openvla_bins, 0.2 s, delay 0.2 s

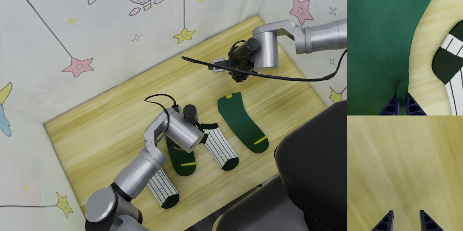R 214 -179 1024, -22 6 97, -16 -99 3, 28. L 56 103 968, 15 20 97, 95 -31 -8, 9. Camera 1002, 0 -26 -97

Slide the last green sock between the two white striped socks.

128 128 128 128 128 128 69 131 135 129 129 126 112 0
